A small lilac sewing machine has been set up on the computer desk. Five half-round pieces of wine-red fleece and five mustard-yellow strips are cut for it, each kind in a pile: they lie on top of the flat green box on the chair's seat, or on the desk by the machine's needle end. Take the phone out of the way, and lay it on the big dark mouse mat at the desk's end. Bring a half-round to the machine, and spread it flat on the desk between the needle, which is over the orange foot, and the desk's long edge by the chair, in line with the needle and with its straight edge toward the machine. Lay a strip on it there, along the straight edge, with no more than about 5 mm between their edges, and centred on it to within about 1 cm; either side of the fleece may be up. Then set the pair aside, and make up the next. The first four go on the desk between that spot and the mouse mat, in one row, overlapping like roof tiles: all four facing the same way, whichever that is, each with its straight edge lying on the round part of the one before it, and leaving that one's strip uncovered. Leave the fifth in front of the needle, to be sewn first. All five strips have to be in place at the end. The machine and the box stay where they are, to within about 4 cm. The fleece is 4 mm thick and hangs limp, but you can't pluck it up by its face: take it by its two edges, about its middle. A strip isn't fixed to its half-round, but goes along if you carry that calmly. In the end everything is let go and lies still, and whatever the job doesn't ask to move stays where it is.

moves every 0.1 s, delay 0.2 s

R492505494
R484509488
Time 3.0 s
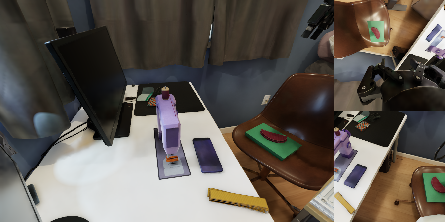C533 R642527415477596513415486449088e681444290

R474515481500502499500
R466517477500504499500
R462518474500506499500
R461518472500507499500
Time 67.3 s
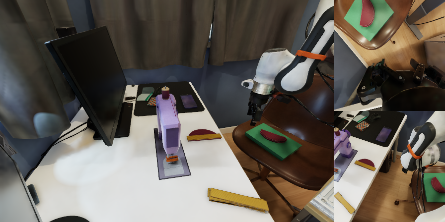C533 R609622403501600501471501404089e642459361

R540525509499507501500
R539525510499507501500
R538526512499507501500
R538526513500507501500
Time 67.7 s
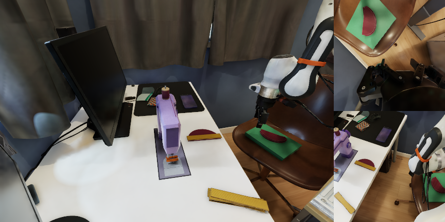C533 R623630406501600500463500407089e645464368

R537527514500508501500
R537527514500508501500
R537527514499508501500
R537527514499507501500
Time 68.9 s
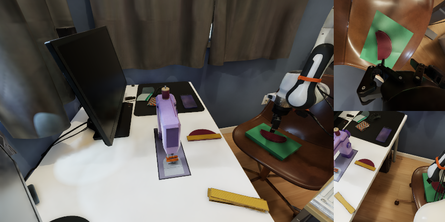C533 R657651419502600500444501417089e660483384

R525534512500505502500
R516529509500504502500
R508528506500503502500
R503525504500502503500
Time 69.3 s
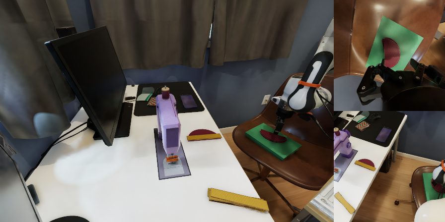C533 R667659423502600500440501420089e666491388

R501523503500502502500
R501520503500502502500
R500515503500502502500
R499513502500502502500
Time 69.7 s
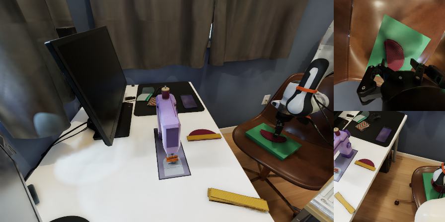C533 R668665423502600500440501420089e668497390

R499511501500502502500
R499511500500502502500
R499511500501502502500
R499512500501502502500
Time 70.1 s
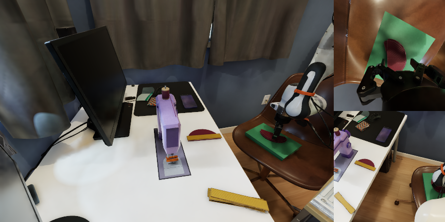C533 R668669424502600499440501420089e668501391

R499509500500502502500
R499507500500502502500
R499504500500502502500
R499502500500502502500
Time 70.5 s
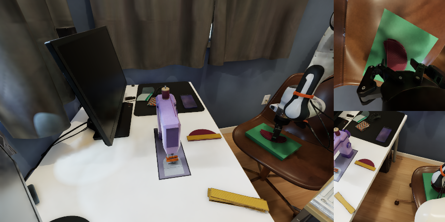C533 R668671424502600500440501420089e668503392

R499501499500502502500
R499500499500503502500
R499500499500502502500
R498500499
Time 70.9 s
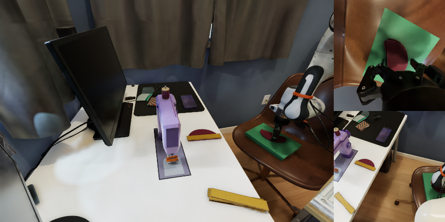C533 R669672424502600500440501420089e668504392

R497500499
R497500499
R498500499
hold
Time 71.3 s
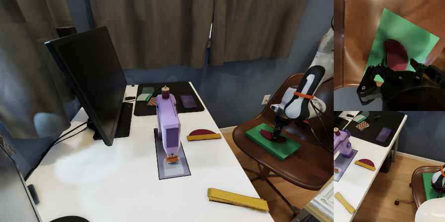C533 R668672424500600500439500421089e670504392

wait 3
R499500501
R497500503500499500500
R497500503
R498500503
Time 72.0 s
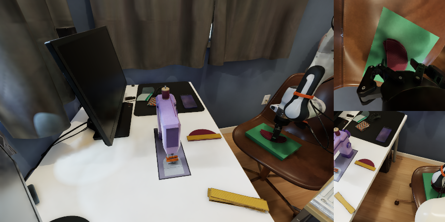C533 R668672424500600500439500421089e670504392

R499500503
R500500503
R500500502
hold
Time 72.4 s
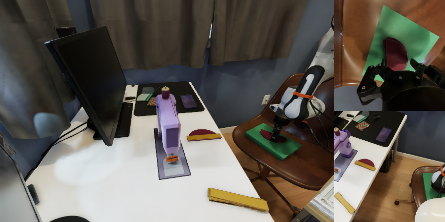C533 R667672425499600500440500420089e670504392

hold
hold
hold
R500501499499500499472
R500501499499500499472
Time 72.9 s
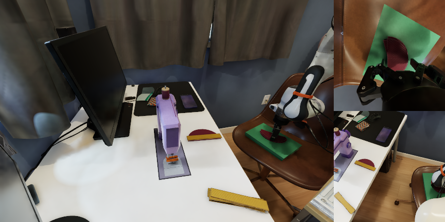C533 R667671425499600500440500420087e670504392

R500500499499499499475
R500500499499499499486
R501500499500500500491
R501500499500500500491
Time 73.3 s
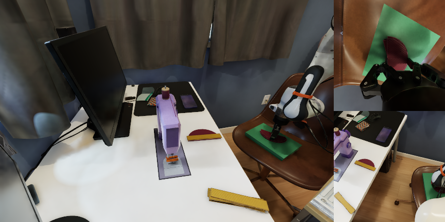C533 R667672425500600500440500420069e670504392

R501500499500500500491
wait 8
R501489499
R501479499
R499460498500499500490
R498443497499498500490
R487428489499493500490
R476419480499488500490
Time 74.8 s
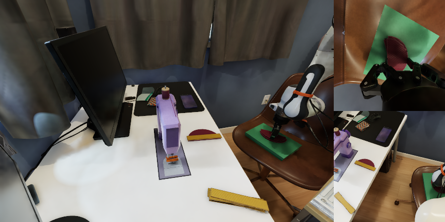C533 R667667426500600501440501420069e669499390

R478435479499490500490
R468441469499486500490
R460445463499482500490
R450445458499479500490
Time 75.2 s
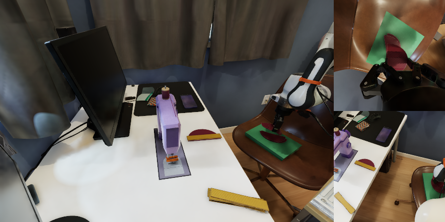C533 R662650423500600501448501414069e666484385

R445443456499477500490
R444440457500476499490
R446439457500476499490
R448439457501476499490
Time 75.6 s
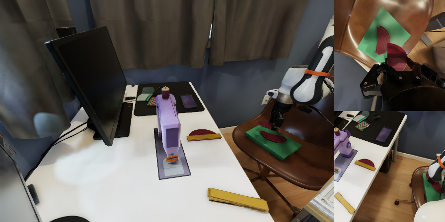C533 R645639413499600500469499405069e659472377

R450439457501476499490
R452440457501475499490
R453441458501475499490
R458444462501475499490
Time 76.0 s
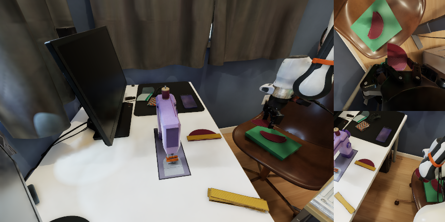C533 R627625401499600499493499400069e653459364

R464448465502476499490
R472455470502477498490
R476461473502477498490
R477466475502477498490
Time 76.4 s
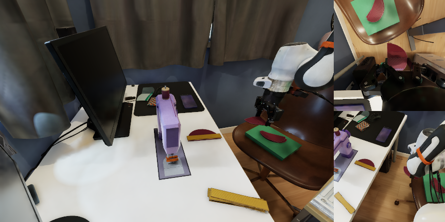C533 R611611390498600498518499402069e651450351

R477469476502476499490
R476473477503476499490
R475475477503476498490
R474478477503476498490
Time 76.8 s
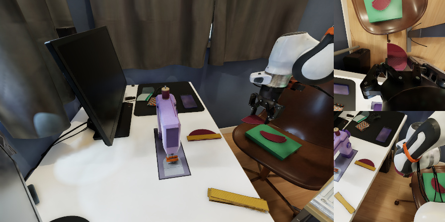C533 R601603382498600497542499409069e649445340

R472480477503477498490
R469483477503477499490
R466485478503476499490
R463487478502476499490
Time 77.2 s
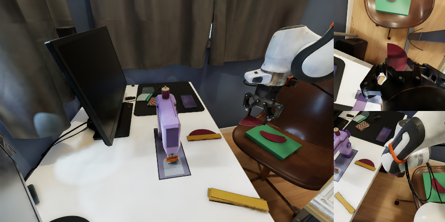C533 R590599373499600498565499424069e647443332

R462489479502476499490
R460491480502476499490
R460494480501476500490
R458497479501476500490
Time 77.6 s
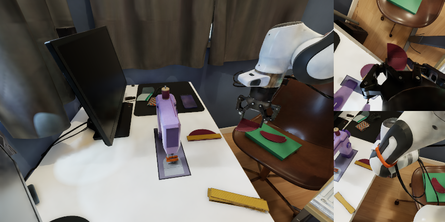C533 R579596365500600500582500442069e644443330

R457500478500476500490
R456501477500476500490
R455501476499476500490
R454501476499476500490
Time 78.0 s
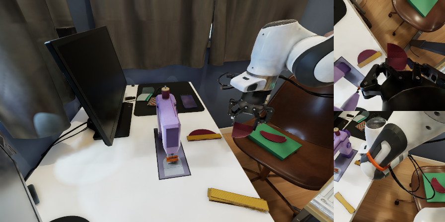C533 R570596358500600501592501462069e642444332

R454501477499476500490
R454502477499476500490
R454502478500476500490
R455508479500478500490
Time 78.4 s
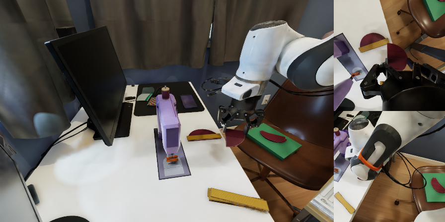C533 R558596350500600500599500485069e638447337

R456513480500480500490
R464526485500485500490
R473535491499489500490
R482532497499493500490
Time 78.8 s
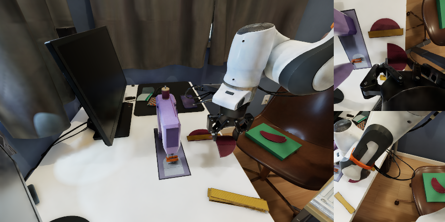C533 R547598342500600500600500507069e631452343

R487531500
R488527502
R488523502
R488519500501502503490
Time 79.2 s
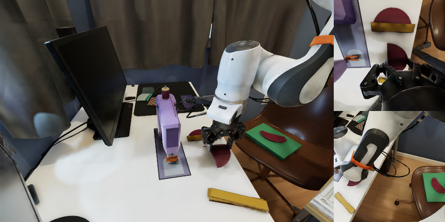C533 R545607342502600499599498514069e625458348

R488513500501502503490
R488511500502502503490
R488509500502502503490
R489509500502502504490
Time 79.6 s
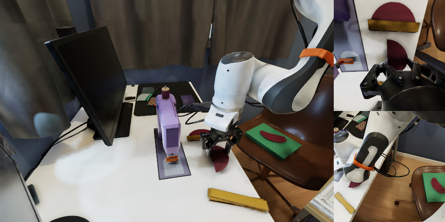C533 R545613342503600499599497515069e621462351

R489509500501502504490
R490510500501502504490
R490508500501502504490
R490505500501503504490
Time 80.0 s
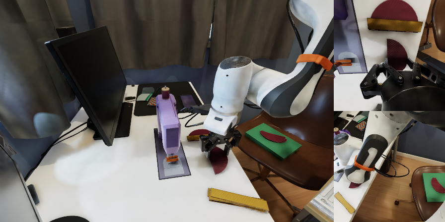C533 R545615342503600499599497515069e620464351

R490502500501503504490
R489500500501502504490
R490499500501502503490
R490499500501502503490
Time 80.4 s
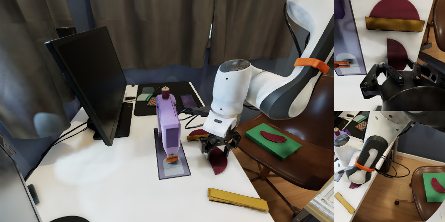C533 R545616342503600499599497514069e619465352

R492500500501502503490
R495501500
R498501500
hold
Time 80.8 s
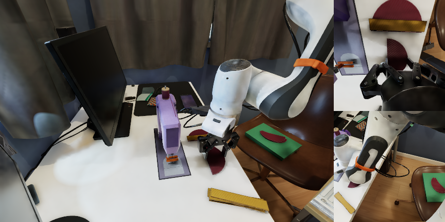C533 R542616342500600500599500513069e618465352

hold
hold
hold
R500499500500500500520
R500498500500500500520
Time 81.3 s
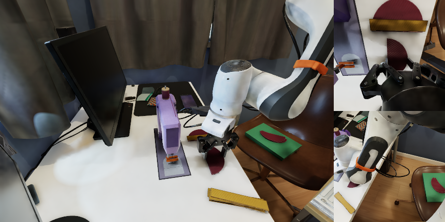C533 R542616342500600500599500512070e618465351

R500488500500500500519
R501477499500500500509
R502468494500502500500
R505461490500505499500
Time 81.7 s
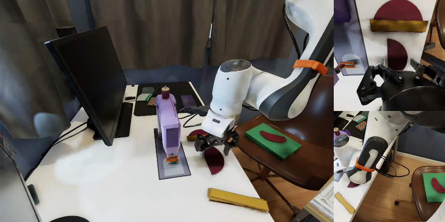C533 R541616342499600500599501512089e619464351

R512465487500512497500
R518471485500518496500
R520479483501523496500
R521484482501525496500
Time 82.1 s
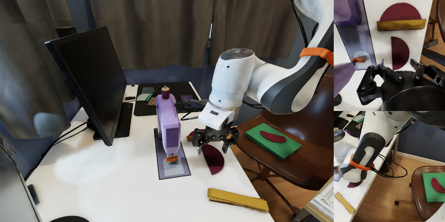C533 R538607338497600499600503502089e621461348

R520487481501526496500
R519488480501527496500
R518489481501528497500
R517491482501528497500
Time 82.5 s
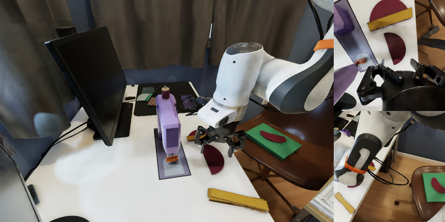C533 R540605333497600499597502477089e622457343

R517492483501528497500
R516492484501528498500
R515492483501528498500
R515492483501528498500
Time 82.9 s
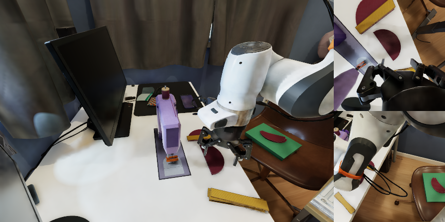C533 R541604326499600499585500448089e622455338

R514492483501528499500
R514493483501528499500
R514493483501528499500
R514493483501528499500
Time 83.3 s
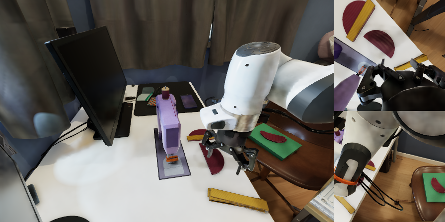C533 R542603321499600499570500429089e622454335

R514493483501528499500
R514493483500528499500
R515493483500528499500
R515493484500528499500
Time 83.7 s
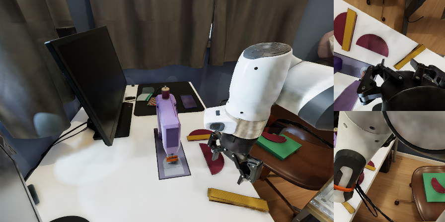C533 R543603315499600499548500412089e621453331

R515495484501528499500
R514496483501528499500
R514498483501528499500
R514499483500528499500
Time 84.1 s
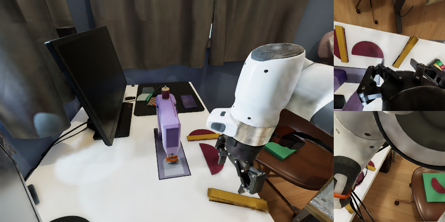C533 R544602310499600500521500402089e621452327

R514502485500528499500
R514505487500528499500
R513510490500524499500
R512514492500518499500
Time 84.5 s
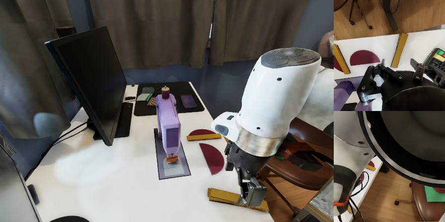C533 R545604304499600500494500400089e620452324

R511516494500513498500
R510516496500509498500
R509515499500505498500
R507513500500503499500
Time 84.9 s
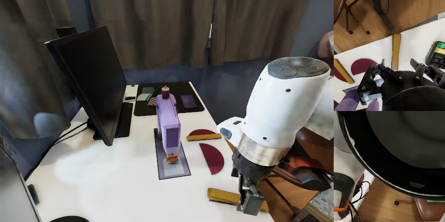C533 R546607302499600500478500402089e618453322

R506512501
R505512501
R505512500
R504509500
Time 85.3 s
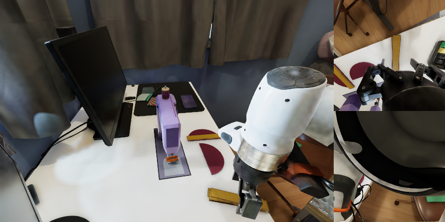C533 R547610302499600500476500403089e616455322

R504506500
R503504501
R502502501
R502502501
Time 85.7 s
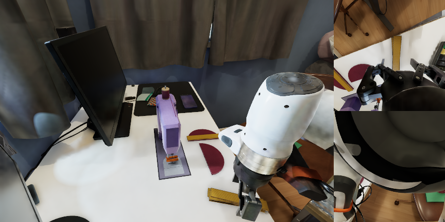C533 R547612302499600500475499403089e614456323

R503502501
R503502501
R503501500
R502501500
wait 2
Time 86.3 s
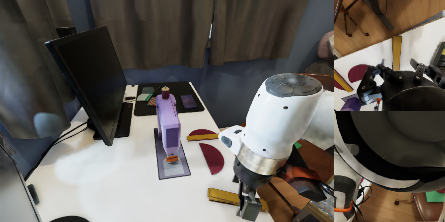C533 R548613302499600500475499403089e614456323

hold
hold
R502499501
R503499501
R503499501
R503499501
R503499501
R503499501
R502499501
R502498501
R502498501
R501498501
R501498501
R501498501
R501498501
R501498501
R501498501
R501499500
R502499500
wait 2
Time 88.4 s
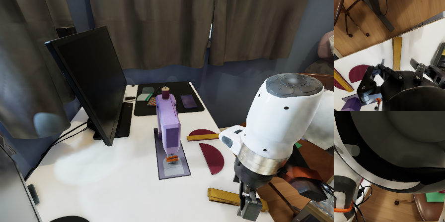C533 R548612302500600500475500403089e614456322

hold
hold
R499500500500500500460
R499500500500500500460
